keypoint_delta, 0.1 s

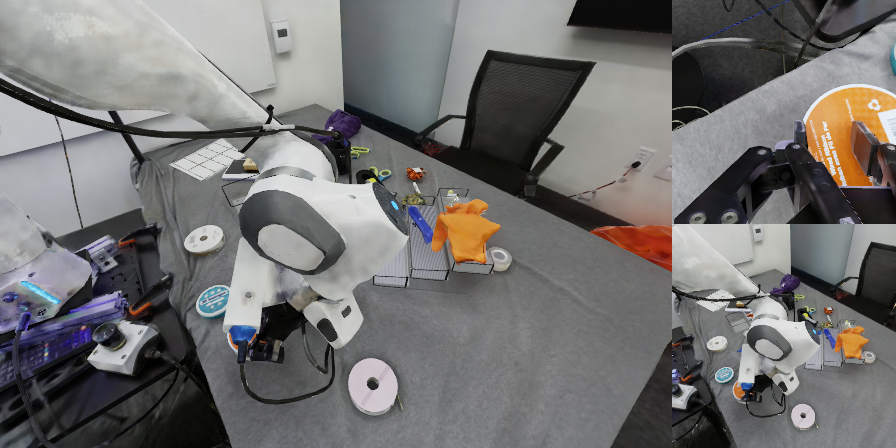R -169 457 215, -65 76 -6, -10 0 100, 39. Camera 537, -4 68 74, 100 6 0

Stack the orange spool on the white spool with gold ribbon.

R479490526498500539506500462
